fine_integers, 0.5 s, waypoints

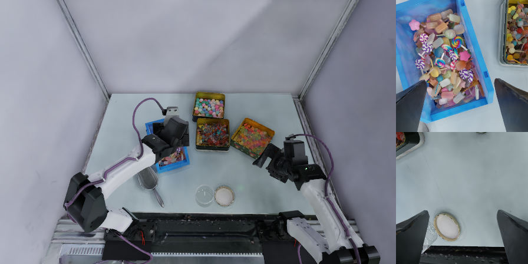R 222 -239 135, 59 19 -79, -34 -83 -45, 84. L 338 140 184, 80 5 -60, 5 -100 -2, 84. Camera -159 30 951, 56 0 -83, 0 -100 0
22178,-23857,13481,-25955,6673,-7796,8440,33843,14004,18391,-27774,-639,-13788,8440

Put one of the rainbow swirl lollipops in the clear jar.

22180,-23857,13483,-25954,6672,-7797,8440,36173,14703,15958,-29338,-1927,-11331,3075
